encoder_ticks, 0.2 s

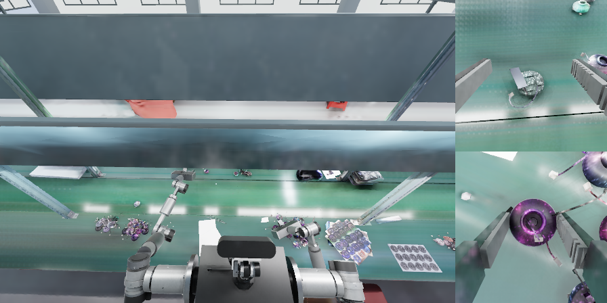R joints 107 -72 -99 -114 27 100 -6, 346 -269 18, 39 18 -90, 42 -91 0, 40. L joints -126 -84 112 -64 -3 43 -17, 761 381 96, 81 -6 -59, -8 -100 0, 70. Camera -97 44 1202, 70 2 -72, 2 -100 0
3260,1227,927,749,2360,3191,1984,40,620,1098,3319,1322,2010,2539,1850,70

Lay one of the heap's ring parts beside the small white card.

3267,1226,930,742,2363,3207,1986,28,620,1098,3319,1322,2010,2539,1850,70
